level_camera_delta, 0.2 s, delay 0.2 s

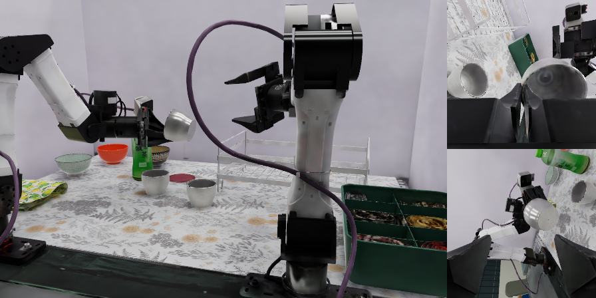R 29 94 898, -68 3 73, 19 97 14, 86. L -128 193 963, 99 4 16, 10 -91 -41, 3. Camera 374, 0 23 97, 100 0 0

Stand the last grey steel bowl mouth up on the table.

R537523466519497468500 L456547474515507537497
